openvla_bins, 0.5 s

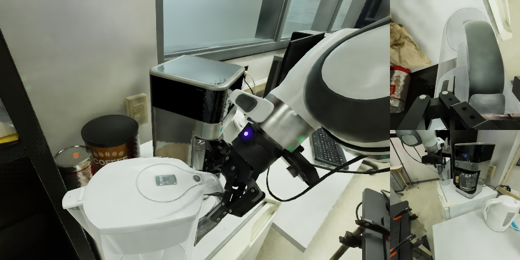R 20 130 383, -60 75 28, 26 52 -81, 72. Camera 650, 7 -83 -55

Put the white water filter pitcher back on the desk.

128 128 128 128 127 129 209
